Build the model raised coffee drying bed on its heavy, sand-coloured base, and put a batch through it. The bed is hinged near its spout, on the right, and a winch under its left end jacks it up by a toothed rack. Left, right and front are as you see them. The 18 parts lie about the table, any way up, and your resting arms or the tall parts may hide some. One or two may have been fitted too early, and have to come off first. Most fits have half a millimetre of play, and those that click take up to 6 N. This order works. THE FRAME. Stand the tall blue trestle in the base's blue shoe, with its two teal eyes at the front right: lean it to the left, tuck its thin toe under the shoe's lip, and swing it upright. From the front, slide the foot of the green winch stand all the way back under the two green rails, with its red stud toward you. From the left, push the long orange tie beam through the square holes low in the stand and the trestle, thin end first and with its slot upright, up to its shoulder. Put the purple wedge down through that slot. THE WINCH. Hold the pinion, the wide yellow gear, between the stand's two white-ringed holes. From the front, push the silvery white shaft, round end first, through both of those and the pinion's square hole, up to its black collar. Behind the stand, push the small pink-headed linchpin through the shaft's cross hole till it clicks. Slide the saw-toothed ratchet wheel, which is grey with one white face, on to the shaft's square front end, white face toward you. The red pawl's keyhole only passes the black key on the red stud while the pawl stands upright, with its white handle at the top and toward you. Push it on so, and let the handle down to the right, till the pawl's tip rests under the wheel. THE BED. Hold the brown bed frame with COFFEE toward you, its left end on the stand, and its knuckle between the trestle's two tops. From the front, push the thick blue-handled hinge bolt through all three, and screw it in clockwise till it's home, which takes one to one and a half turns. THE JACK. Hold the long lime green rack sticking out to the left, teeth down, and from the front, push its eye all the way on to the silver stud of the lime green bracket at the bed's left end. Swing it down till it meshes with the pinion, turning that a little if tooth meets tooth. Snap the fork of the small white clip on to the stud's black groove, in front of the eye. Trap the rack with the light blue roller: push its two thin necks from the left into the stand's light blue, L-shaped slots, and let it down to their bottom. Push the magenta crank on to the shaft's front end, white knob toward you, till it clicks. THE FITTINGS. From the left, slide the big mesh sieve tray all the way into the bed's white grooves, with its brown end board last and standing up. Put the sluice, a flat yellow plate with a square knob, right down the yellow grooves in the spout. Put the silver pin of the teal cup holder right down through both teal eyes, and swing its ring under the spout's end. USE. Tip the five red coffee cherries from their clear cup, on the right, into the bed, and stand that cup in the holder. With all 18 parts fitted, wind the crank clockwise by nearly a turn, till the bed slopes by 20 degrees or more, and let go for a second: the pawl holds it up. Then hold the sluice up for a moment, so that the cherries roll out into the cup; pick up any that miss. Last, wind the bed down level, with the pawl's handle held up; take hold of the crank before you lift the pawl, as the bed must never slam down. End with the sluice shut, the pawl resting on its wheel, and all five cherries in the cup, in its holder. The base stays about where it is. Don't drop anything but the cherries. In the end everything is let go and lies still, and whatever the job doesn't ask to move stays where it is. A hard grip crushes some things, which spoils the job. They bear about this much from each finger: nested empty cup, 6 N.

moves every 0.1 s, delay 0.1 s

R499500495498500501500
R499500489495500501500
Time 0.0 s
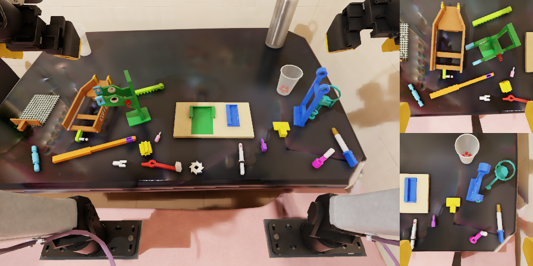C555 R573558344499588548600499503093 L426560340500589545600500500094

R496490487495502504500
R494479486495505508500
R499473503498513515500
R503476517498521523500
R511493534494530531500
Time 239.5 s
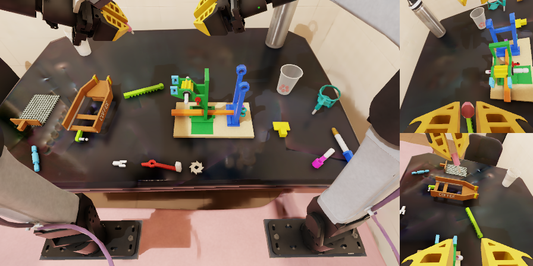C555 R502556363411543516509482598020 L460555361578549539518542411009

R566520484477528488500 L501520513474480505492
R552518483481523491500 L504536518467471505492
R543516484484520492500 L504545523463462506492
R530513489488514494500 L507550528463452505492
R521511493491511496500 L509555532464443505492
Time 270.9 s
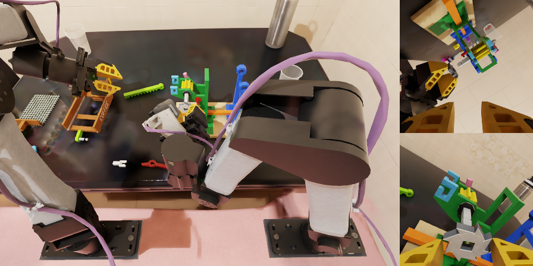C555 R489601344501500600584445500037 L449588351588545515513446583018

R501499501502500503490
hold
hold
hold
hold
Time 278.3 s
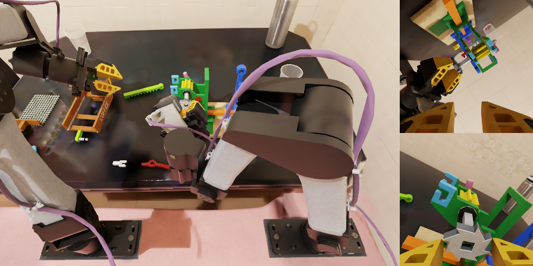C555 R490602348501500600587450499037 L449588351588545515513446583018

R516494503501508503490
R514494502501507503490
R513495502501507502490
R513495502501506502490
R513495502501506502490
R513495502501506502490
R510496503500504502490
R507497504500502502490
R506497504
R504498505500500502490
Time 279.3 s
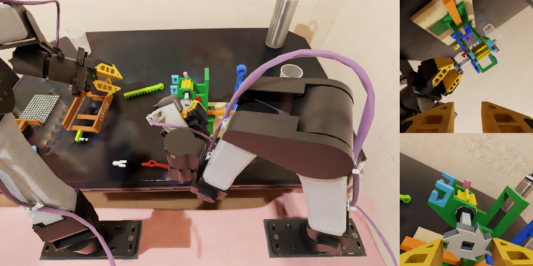C555 R490601348502499600587451498037 L449588351588545515513446583018

R501499506500497501490
R501499506
R500499507499497501490
R499500509499496500490
R500501510499497500490
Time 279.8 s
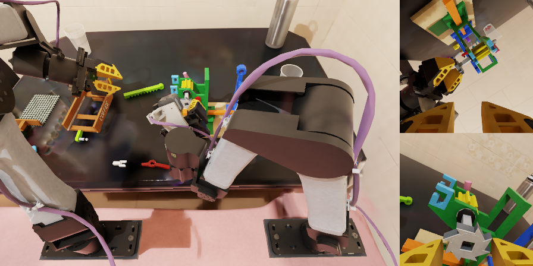C555 R490601349501499600588453499037 L449588351588545515513446583018

R500501511
R500501510
R500501508
R500501509
R500501509
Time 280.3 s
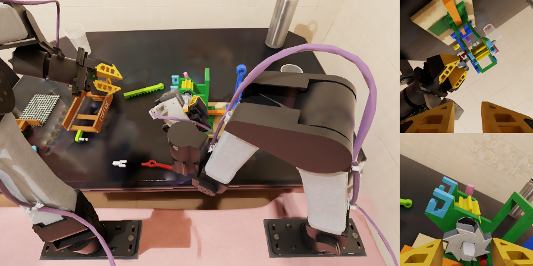C555 R490601352499500600588453501037 L449588351588545515513446583018

R500501510
R500501508
R501501508
R502501509500501500490
R502500510
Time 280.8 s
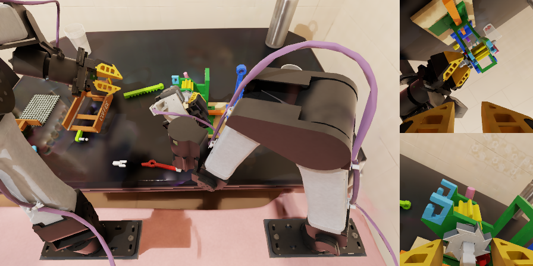C555 R490601355498500600588452501037 L449588351588545515513446583018

R502500508
R502500506
R503501505
R503500505
R503500505
R503501505
R502501505
R503500505
R502500503
R500500501500500500490
R500500501500500500525
R501500501500500500525
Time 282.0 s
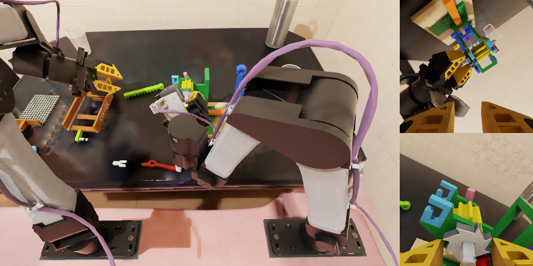C555 R490601355498500600588452502039 L449588351588545515513446583018

R501500501500500500522
R494500498
R491500496500496500500
R490500496500495500500
R492500493500497500500
R495499492
R498499486500499501500
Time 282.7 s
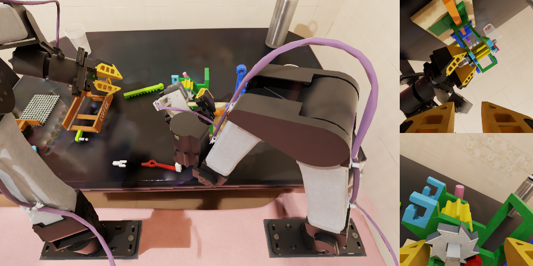C555 R492601357502500600588452498061 L449588351588545515513446583018

R500499481500500501500
R499500472
R499500468500498500500
R501494467500499500500
R503489469500501500500
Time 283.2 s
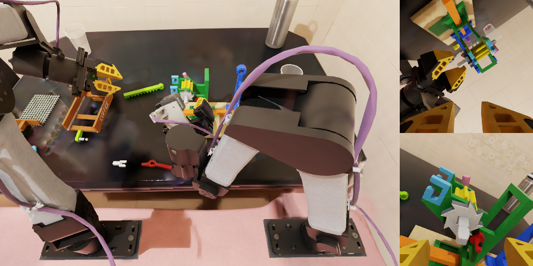C555 R491603348501501600586449499061 L449588351588545515513446583018

R501483469500501498500
R499483468499500494500
R495477471498499491500
R491471476497498489500
R489462485498498492500
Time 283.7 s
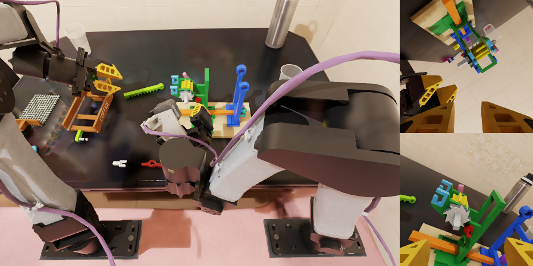C555 R490593337501500600587451499061 L449588351588545515513446583018

R485455491499497495500
R485459498499496496500
R486467502498494494500
R488473511497492492500
R488476519496489492500
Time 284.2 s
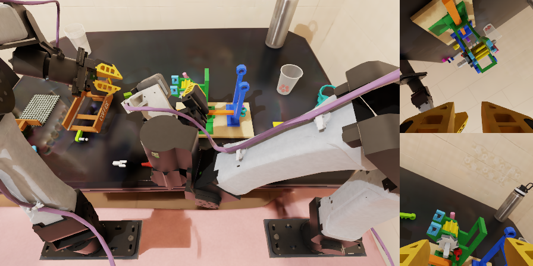C555 R486575336500500600587452500061 L449588351588545515513446583018

R491479530494487494500 L499498496499501500500
R493482535493485495500 L497496493498502501500
R499488541489482497500 L496496491498504504500
R504492544486481498500 L495497489498506508500
R515497546481480501500 L502502483499512515518
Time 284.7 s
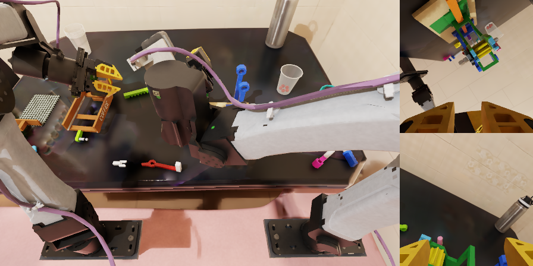C555 R490567353493508599586449510061 L449588350588546513515447584018

R521501543478479504500 L508508476499518521518
R532508535473480509500 L518514465501526530511
R538513527469480513500 L523516457504531537500
R546515512466482520500 L522517451509534544500
R550514500464483525500 L517521450513535548500
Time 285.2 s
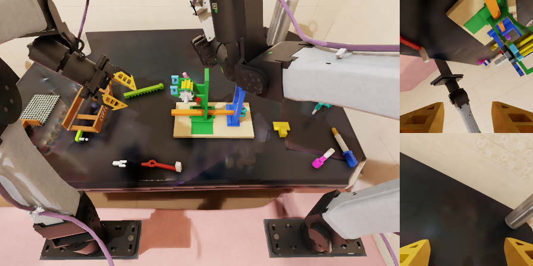C555 R513567374483533593589465529061 L460592338569571487557457570036

R551511481462485532500 L509521457520534548500
R550506468462487536500 L502519466526532546500
R544501451463489541500 L498514479530529539500
R538496440465490545500 L498510489531526533500
R530490432470492547500 L500507499529522525500
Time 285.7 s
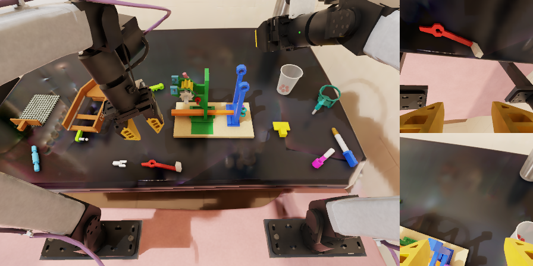C555 R547569370468558575594514529061 L470597318521597486596482521036

R525483430476494547500 L503506503526520519500
R513479430483495546500 L507507507519518513500
R506475433488496545500 L512508508514517510500
R500479439495496540500 L518512512506515506500
R501482446501497534500 L522519514500515505500
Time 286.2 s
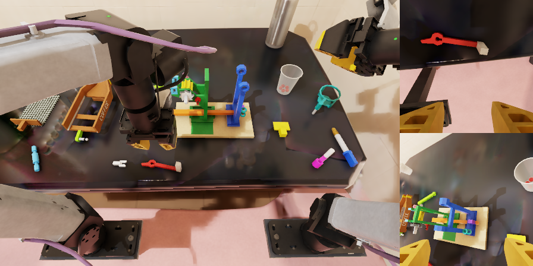C555 R566565348449553568578562510061 L476600313506600497599494492036

R497494455505496525500 L523529519497513504500
R494504461507495518500 L527530521498512502500
R489516467507495515500 L523528519501509500500
R488520470506496514500 L520526517503507498500
R488516478505498514500 L511521511503504498500
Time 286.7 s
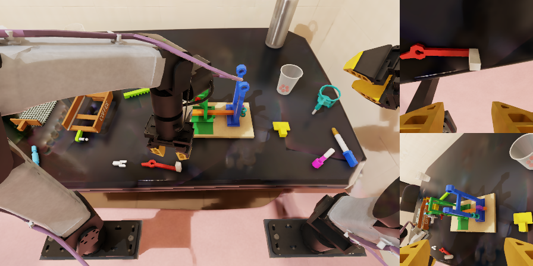C555 R573571335445544571568573507061 L483613316498599487598500481036

R489509484505499513500 L502520503501503500500
R489500492505499512500 L498515500
R489495496505499512500 L499510502
R488492498504499512500 L502505505502502500500
R488492498504499512500 L502505505502502500500
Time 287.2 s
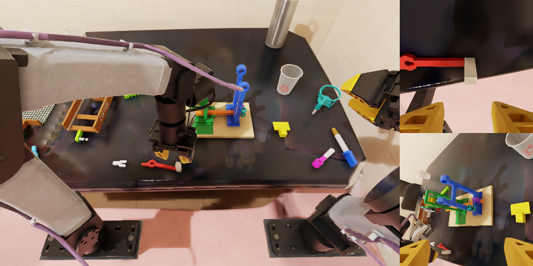C555 R573575331444542572567574509061 L483617316498599486598499480036

R489492498503499512500 L501505504
R489492498503499512500 L501505504
R491492499502500511500 L500504503
R493493500502500509500 L499503503
R495493500502500506500 L499501502
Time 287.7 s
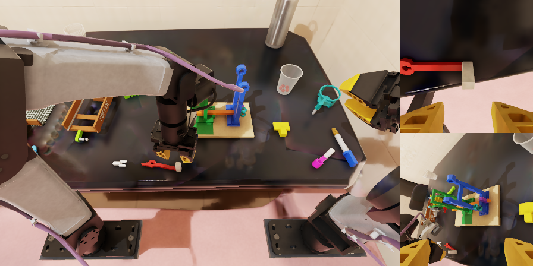C555 R571574331441537572561578510061 L484618316499599487598499479036

R497496500501500503500 L498501502
R499498500 L498500501
hold
hold
hold
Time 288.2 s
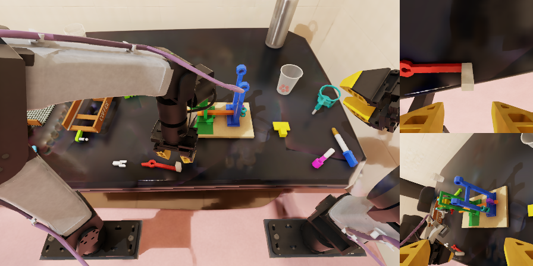C555 R570573331440534572558580511061 L484618316499599487598498478036

L502504505503500499500
L506508509505500498500
L505519507504500498500
L504527503503500499500
L499528498501500501500
L497524496500500501500
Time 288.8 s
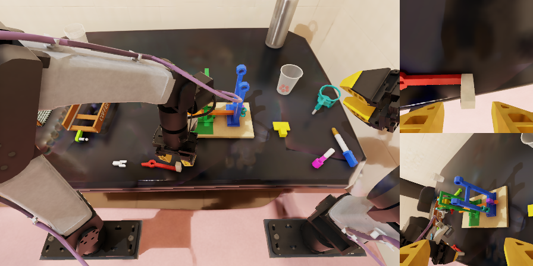C555 R570573331440534572558580511061 L483626316498599488597500477036

L500513500
L502505502
L503501504
L502500503
L501500502
